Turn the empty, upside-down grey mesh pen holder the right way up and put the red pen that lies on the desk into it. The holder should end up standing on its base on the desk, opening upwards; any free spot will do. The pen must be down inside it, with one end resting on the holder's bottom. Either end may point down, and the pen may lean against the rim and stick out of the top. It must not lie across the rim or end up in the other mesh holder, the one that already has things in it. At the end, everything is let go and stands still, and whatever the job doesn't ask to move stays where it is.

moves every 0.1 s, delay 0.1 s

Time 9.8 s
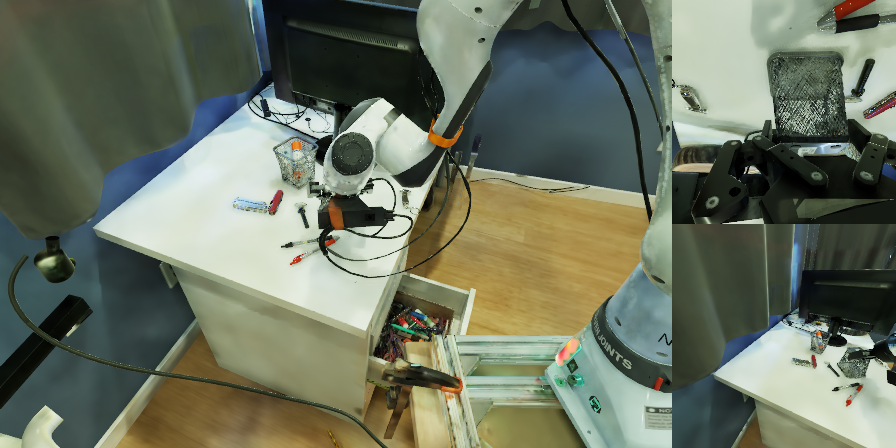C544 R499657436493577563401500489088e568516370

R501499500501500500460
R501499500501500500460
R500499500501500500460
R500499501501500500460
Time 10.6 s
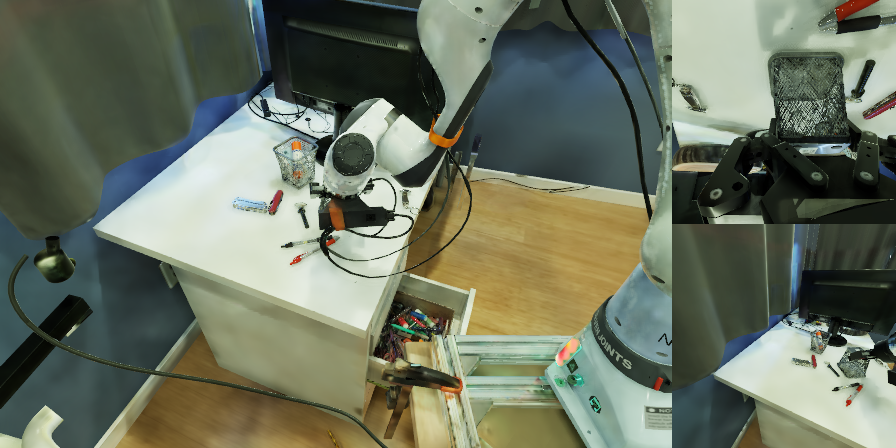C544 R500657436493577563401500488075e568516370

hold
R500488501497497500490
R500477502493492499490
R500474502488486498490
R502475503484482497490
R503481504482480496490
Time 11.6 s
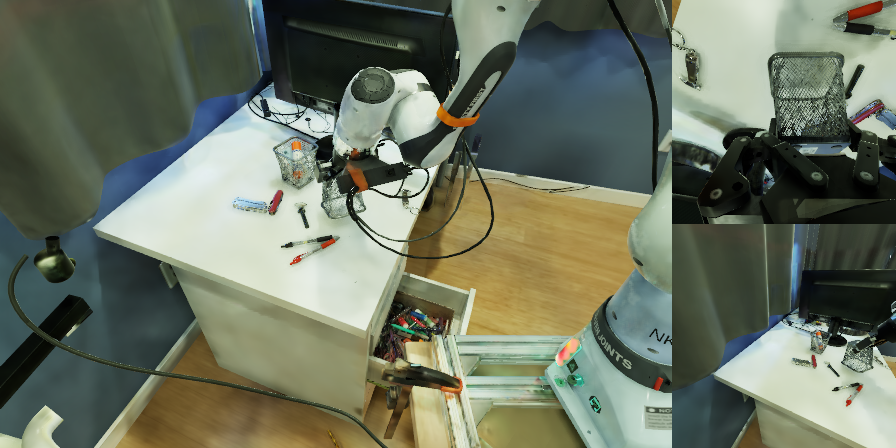C544 R501648439485590541408502462075e579512371

R494499500486481495490
R496501502484479493490
R496502505484478492490
R494503508484478492490
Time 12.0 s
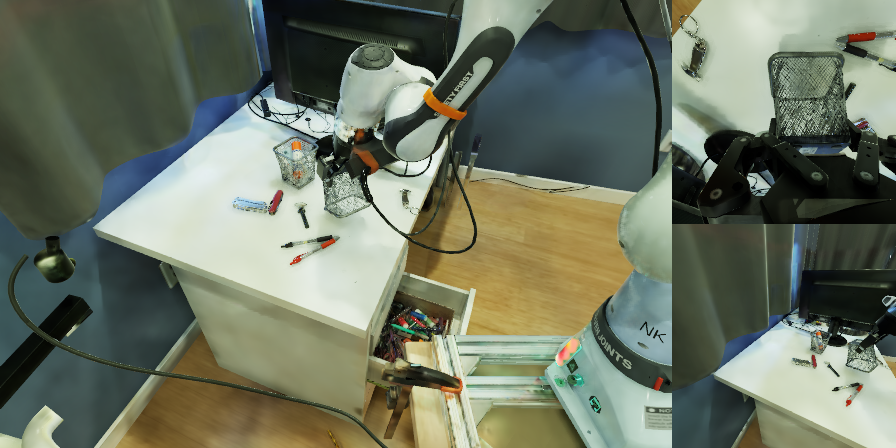C544 R502646437486596526417503445075e586512375

R491504510484478492490
R489505510484478491490
R487506509484479491490
R486506508484479490490
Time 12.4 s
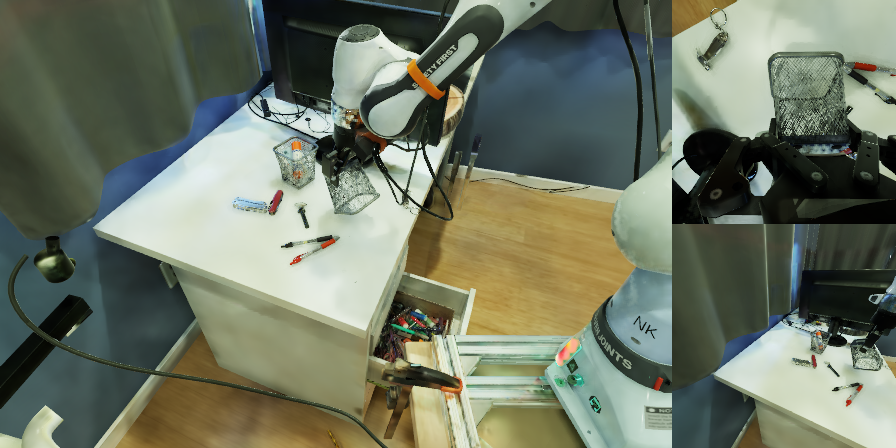C544 R504646438496599511432505427075e590516380

R486506507485479490490
R486507507485479489490
R485509505486479488490
R485509504487480487490
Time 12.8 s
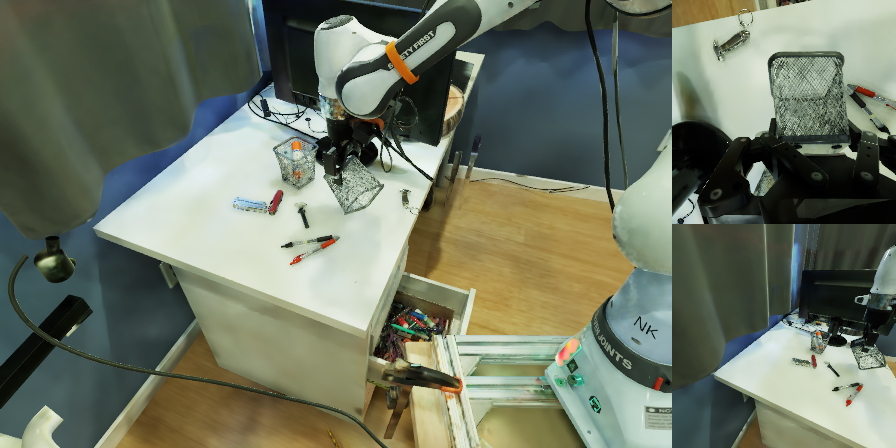C544 R505646439510600501450505413075e588522384

R485511503488480487490
R486512504489480486490
R489514506491479485490
R491515507493479484490
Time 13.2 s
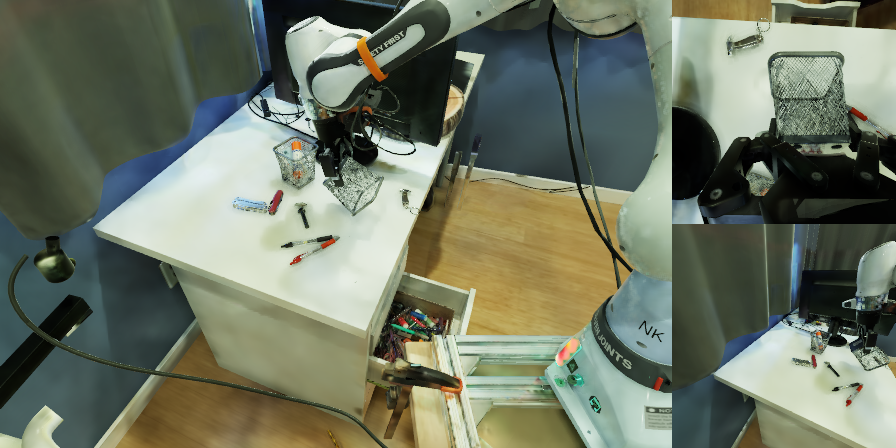C544 R505646438524597495468503405075e581528386

R492516508494478484490
R493517507495478483490
R494517507496478483490
R495518506497478483490
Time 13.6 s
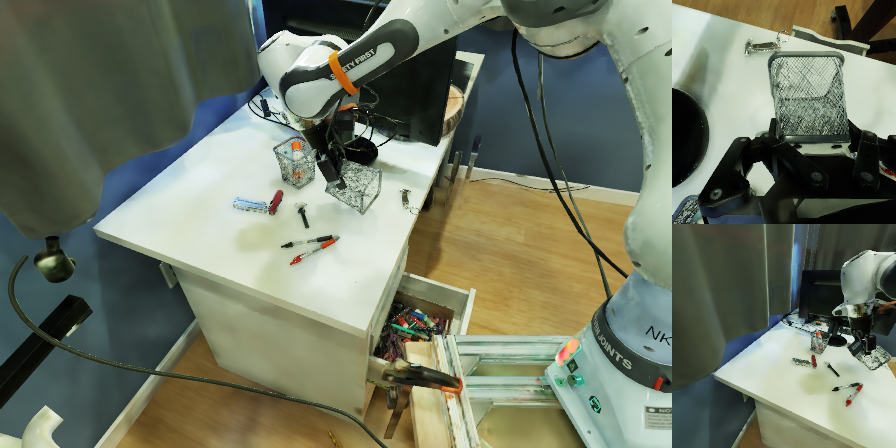C544 R505648438543590498492502400075e569536385

R496518505499478483490
R496518504500478482490
R497518504501478482490
R497518503501479482490
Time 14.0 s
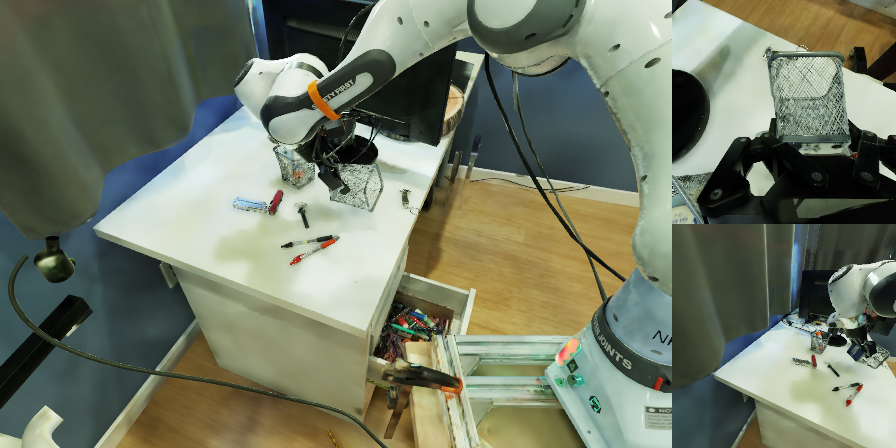C544 R505651439558581511515502401075e560541382

R498518502502479482490
R499519502503479482490
R499520501505478482490
R501521500505478482490
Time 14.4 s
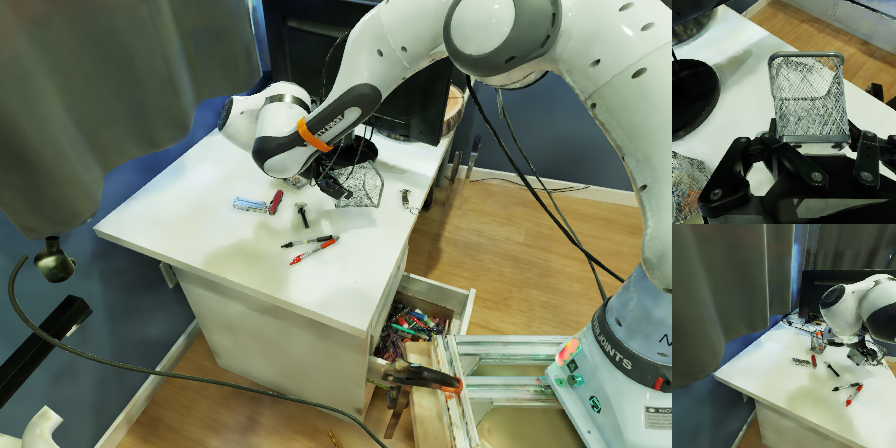C544 R506654439567569528536502407075e553545378

R502524498506479483490
R503526498506480484490
R503526498504486488490
R502525499501492493490
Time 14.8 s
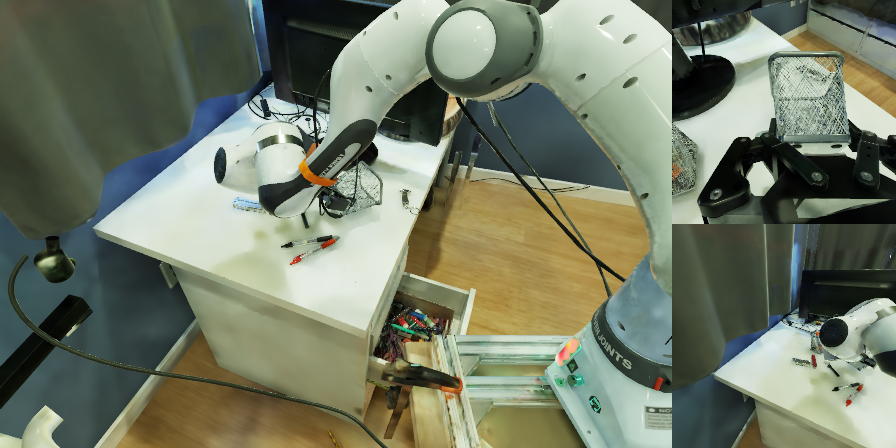C544 R506659438569556546555502416075e548548374

R500521501500496496490
R499517503
R498515503
R496514501
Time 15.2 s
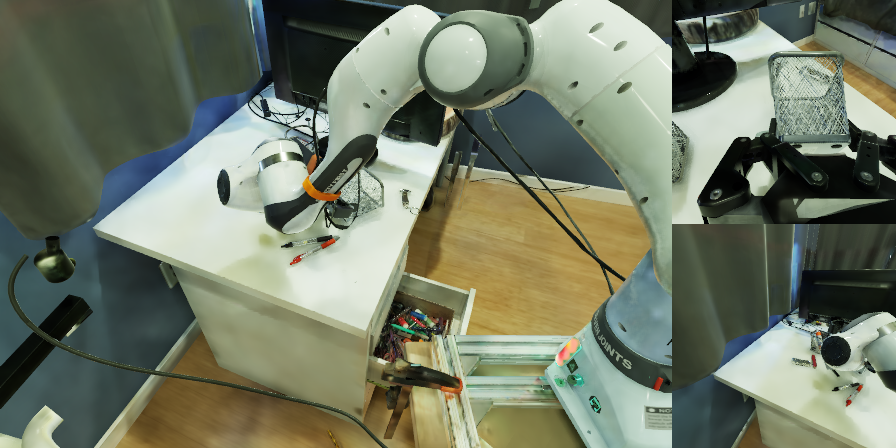C544 R507662438569552550558501419075e546551373

R495514501498499500514
R495514501498499500513
R495514501498499500513
R495514501498499500506
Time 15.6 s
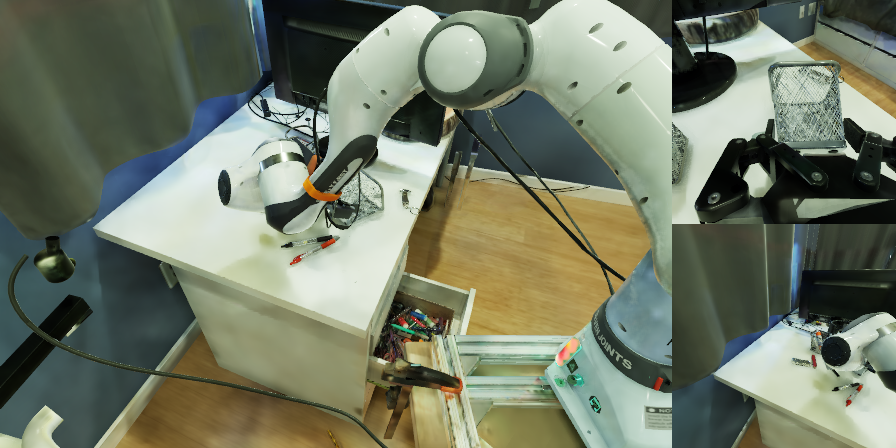C544 R508662438569551550558501419081e546551373

R495514501
R495513500
R496510499
R497506499
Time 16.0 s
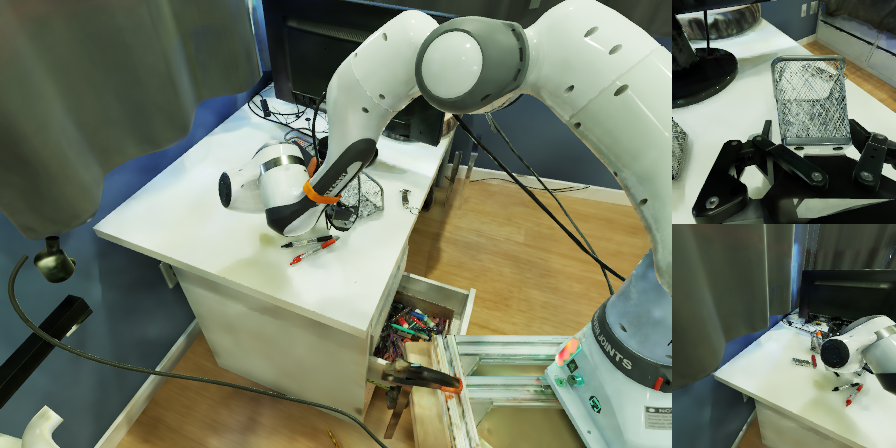C544 R507664439569552551559500419087e546552373

R499502498
hold
R501499498
R501496498495501507500
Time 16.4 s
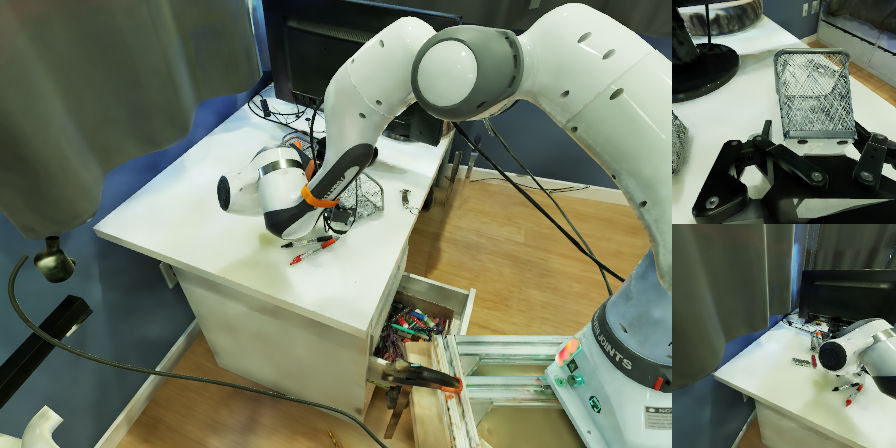C544 R506666439569552551560500420087e545554373

R501492497491501513500
R503489498487501518500
R507485497484500520500
R510485495483500521500
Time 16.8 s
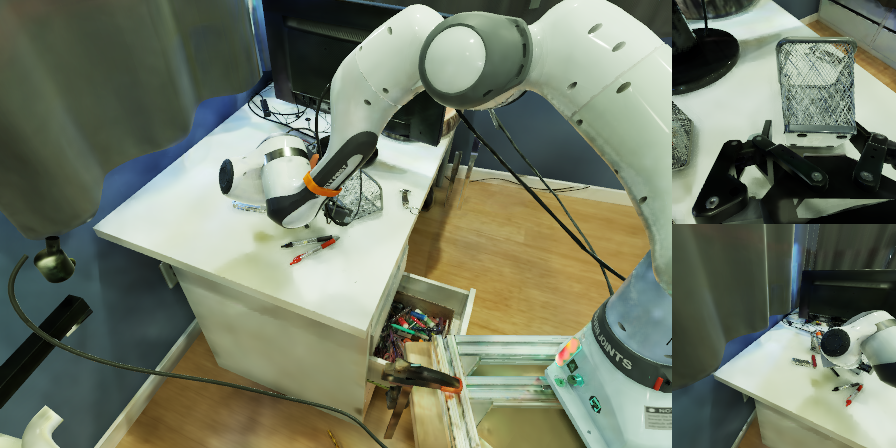C544 R503667440562564546559500419087e549550375

R511486491484499521500
R511489488484499520500
R510491485484499520500
R509492484484499520500
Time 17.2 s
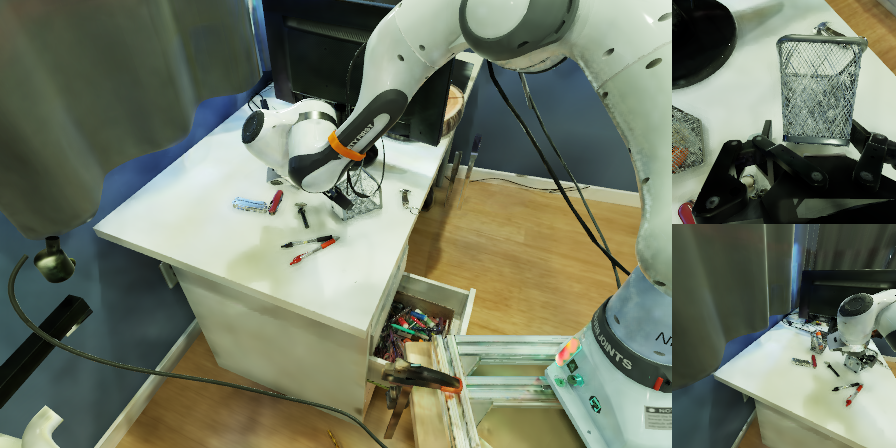C544 R503665442546582533558500419087e561540382

R509493484484499520500
R508493484484498520500
R508494484484498520500
R507494483485499520500
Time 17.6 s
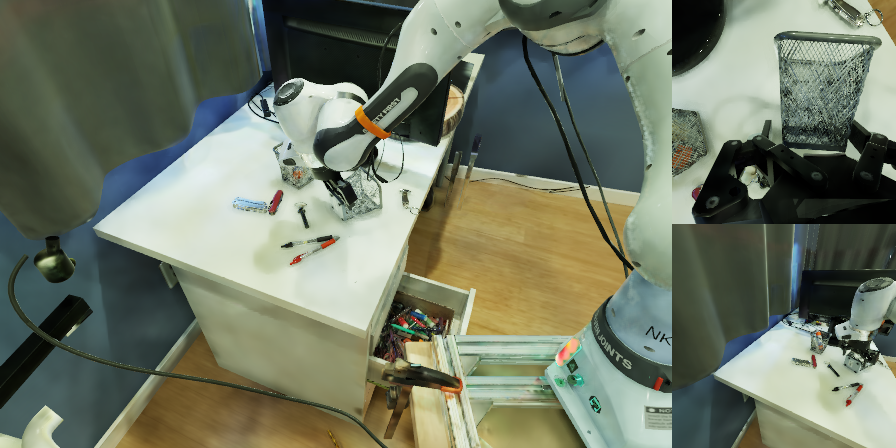C544 R503665441526595519558500419087e573535386

R506494483485499520500
R505494483484499521500
R503494483484498521500
R501496483484498521500
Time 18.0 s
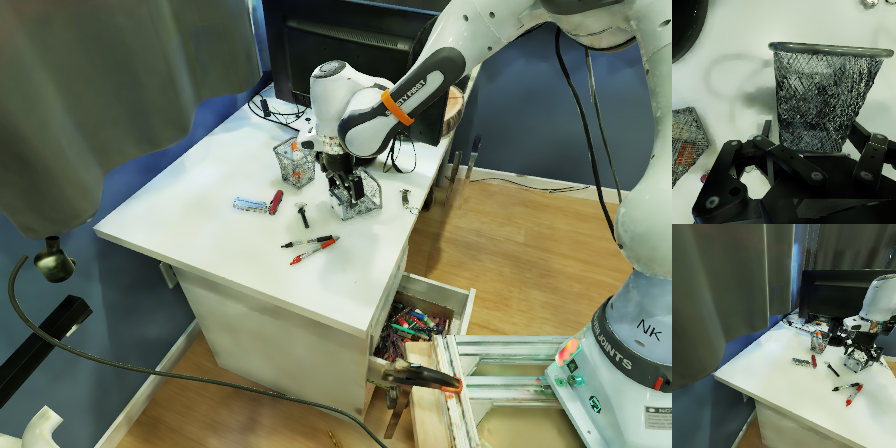C544 R504665441506600504558500418087e586534391

R499498483484498522500
R497499483485498521500
R495498484486499519500
R494497484487499517500
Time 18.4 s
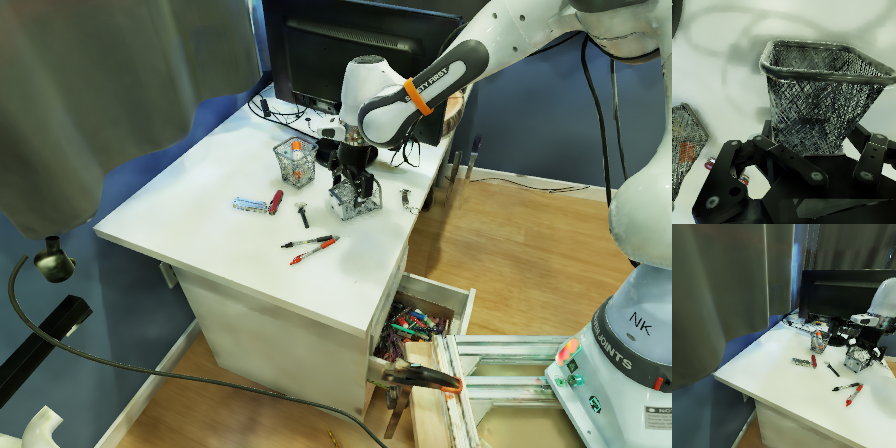C544 R505666440486599490558500419087e598538395

R493495485488499516500
R492494486492498512500
R493493488495498508500
R493492489498498505500
